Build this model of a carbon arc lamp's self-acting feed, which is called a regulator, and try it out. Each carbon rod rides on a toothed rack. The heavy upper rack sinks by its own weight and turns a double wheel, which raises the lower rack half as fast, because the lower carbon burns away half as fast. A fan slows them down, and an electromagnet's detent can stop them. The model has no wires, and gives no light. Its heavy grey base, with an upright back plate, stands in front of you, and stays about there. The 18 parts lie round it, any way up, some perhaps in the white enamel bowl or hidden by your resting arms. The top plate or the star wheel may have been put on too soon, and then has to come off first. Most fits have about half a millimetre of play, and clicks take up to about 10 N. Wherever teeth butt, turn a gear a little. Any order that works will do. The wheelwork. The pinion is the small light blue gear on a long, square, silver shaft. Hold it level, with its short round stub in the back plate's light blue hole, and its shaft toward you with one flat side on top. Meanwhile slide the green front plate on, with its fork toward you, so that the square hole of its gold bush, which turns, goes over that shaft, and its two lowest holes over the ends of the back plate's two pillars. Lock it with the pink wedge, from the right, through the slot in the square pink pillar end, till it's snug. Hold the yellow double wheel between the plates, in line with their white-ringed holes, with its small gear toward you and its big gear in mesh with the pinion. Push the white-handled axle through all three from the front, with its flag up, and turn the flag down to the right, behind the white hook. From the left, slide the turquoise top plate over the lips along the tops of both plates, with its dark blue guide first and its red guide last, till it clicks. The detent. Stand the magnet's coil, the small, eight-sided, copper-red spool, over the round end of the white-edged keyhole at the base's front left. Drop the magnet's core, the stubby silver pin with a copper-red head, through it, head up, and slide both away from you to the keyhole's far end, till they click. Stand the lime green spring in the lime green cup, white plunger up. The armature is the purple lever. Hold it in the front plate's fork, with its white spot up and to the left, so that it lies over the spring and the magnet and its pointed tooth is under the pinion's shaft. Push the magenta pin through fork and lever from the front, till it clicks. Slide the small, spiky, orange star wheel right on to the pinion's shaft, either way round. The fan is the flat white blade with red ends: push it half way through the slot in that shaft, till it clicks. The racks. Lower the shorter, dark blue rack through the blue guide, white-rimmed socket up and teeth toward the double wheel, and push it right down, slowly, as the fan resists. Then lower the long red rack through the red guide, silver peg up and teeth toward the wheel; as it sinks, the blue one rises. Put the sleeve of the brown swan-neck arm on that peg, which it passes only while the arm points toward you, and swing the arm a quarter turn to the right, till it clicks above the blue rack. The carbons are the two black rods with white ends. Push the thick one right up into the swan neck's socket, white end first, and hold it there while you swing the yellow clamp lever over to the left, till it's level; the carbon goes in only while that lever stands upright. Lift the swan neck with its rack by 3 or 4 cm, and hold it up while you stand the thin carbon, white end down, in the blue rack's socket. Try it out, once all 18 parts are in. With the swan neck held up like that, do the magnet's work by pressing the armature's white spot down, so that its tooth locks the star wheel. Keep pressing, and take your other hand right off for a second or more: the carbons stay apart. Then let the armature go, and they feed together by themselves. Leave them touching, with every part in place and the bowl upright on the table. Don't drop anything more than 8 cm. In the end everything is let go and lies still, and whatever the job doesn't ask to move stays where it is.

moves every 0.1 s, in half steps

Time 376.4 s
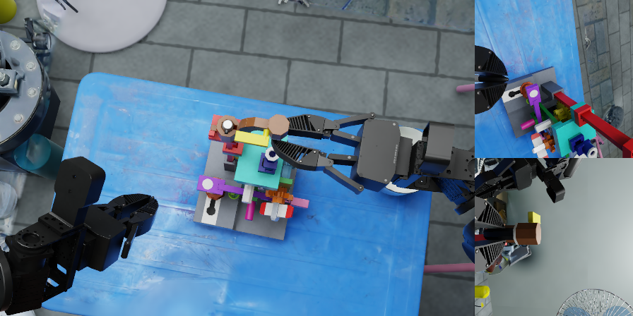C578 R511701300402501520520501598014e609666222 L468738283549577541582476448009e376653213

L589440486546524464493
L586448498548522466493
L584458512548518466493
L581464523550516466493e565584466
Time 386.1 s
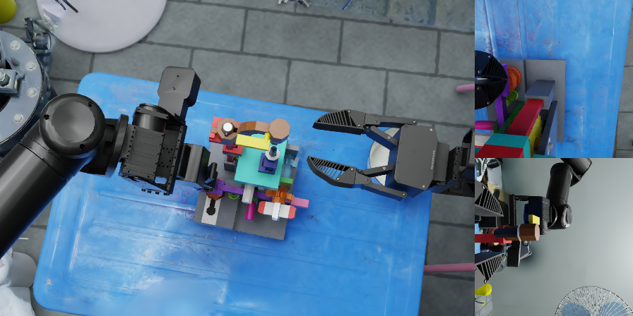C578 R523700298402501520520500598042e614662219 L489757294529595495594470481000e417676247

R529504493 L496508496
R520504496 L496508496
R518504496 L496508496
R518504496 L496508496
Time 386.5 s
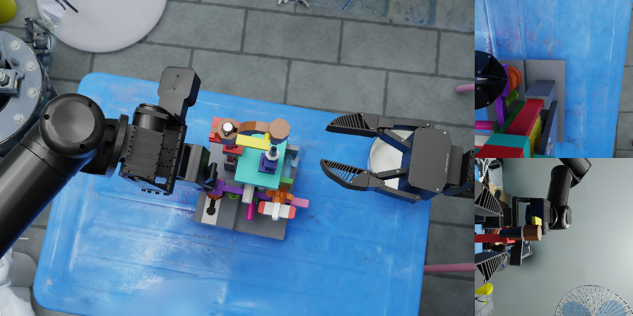C578 R527700297402501520520500598042e615660218 L489757294529595495594470481000e417676247

R520504498 L496508496
R518504498 L496508496
R518504496 L496508496
R516504496 L496508496
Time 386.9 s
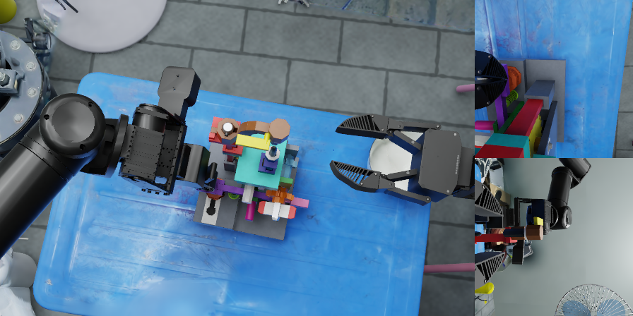C578 R530700296402501520520500598042e616659218 L489757294529595495594470481000e417676247

R510504497 L496508496
R506504499 L496508496
R504504500 L496508496
R504504500 L496508496
L496508496
L496508496
L496508496
L496508496
L496508496
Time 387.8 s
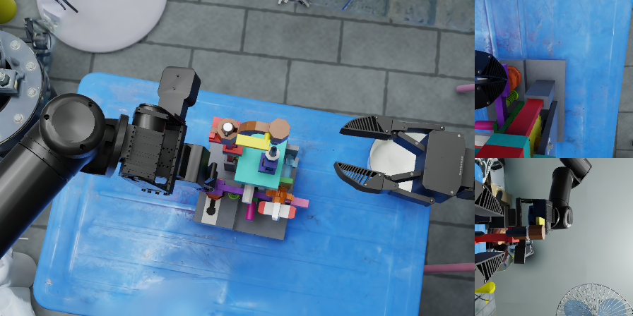C578 R531700296402501520520501598042e616659218 L489757294529595495594470481000e417676247

L496508496
L496508496
L496508496
L496508496
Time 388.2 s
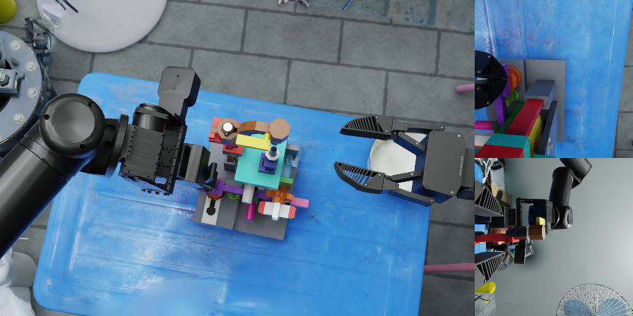C578 R531700296402501520520501598042e616659217 L489757294529595495594470481000e417676247

L496508496
L496508496
L496508496
L496508496
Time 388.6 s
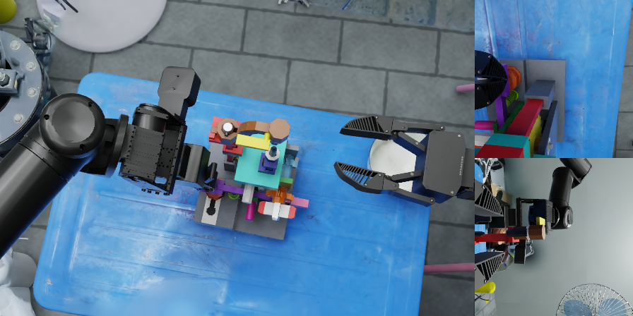C578 R531700296402501520520501598042e616659217 L489757294529595495594470481000e417676247

L494492499497500492500
L494474501496500484500
L467460510498498486500
L449452514499498488500
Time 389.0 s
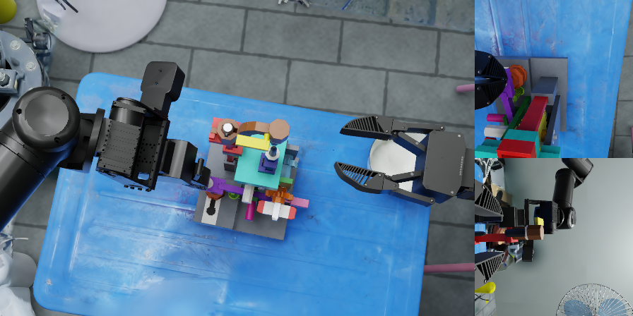C578 R531700296402501520520501598042e616659217 L487752294537593493591462482000e413674246

L441462515499500494540
L451472516502500498540
L463476512502500498540
L469482510500500500524
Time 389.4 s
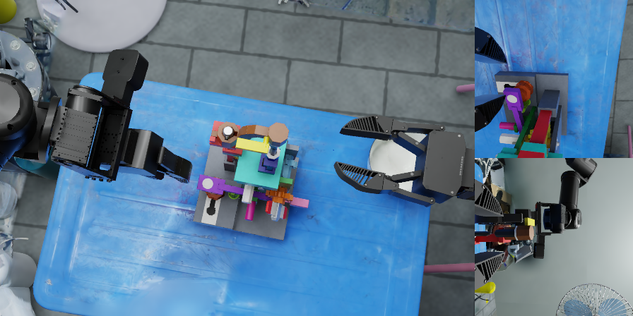C578 R531700296402501520520501598042e616659217 L476745296540591492589459482042e405670246

L477486509500500500512
L483490508500500500505
L483492506e481482506
L485492508e481482506
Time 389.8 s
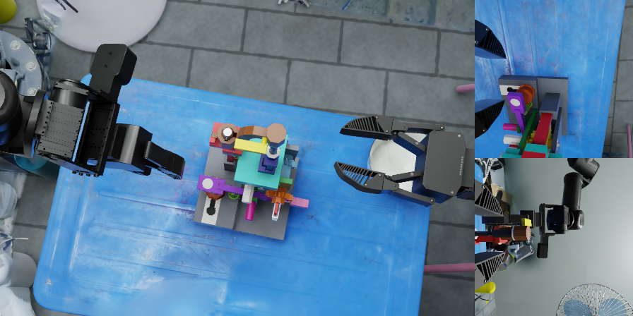C578 R531700296402501520520501598042e616659217 L473743297541591492589459482050e402668247

L483494506
L488494503
L486494504
L491492505
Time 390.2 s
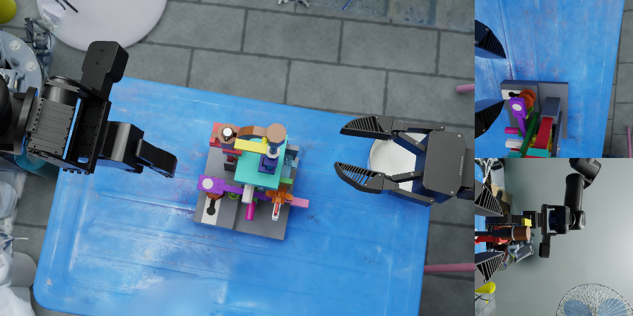C578 R531700296402501520520501598042e616659217 L470742298540591492589459482050e401666247

L495494505
L496498502e490490501
Le492492501
hold
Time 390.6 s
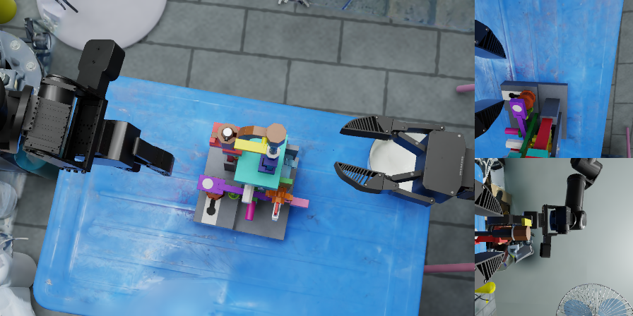C578 R531700296402501520520501598042e616659217 L469742298540591492589459482050e400665248

hold
hold
hold
hold
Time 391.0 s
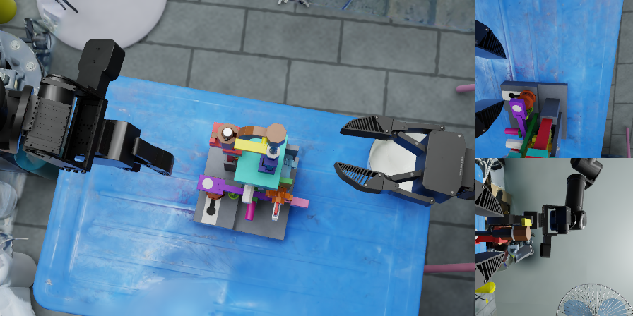C578 R531700296402501520520501598042e616659217 L469742298540591492589459482050e400665248

hold
hold
hold
hold
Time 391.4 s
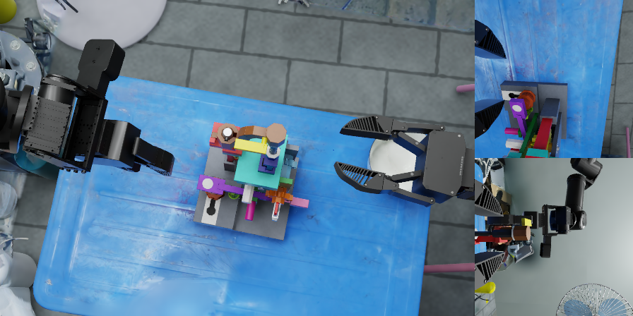C578 R531700296402501520520501598042e616659217 L469742298540591492589459482050e400665248

hold
hold
hold
hold
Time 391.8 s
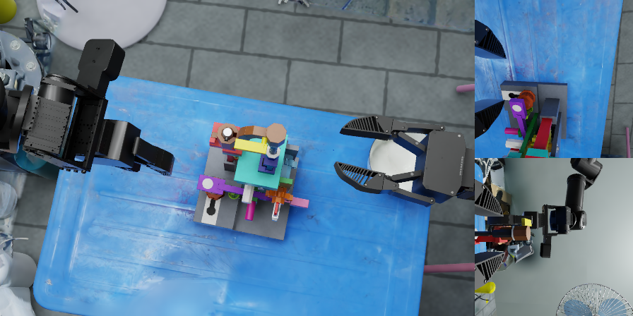C578 R531700296402501520520501598042e616659217 L469742298540591492589459482050e400665248

done
